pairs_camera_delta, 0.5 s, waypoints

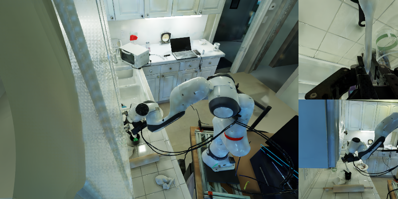R -165 166 1048, -38 33 87, -74 46 -49, 12. Camera 1012, 0 -72 -69

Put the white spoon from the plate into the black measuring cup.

position x=+0 y=+3 z=+6 rotation rx=+0.3 ry=+0.7 rz=-0.1 grip=-12
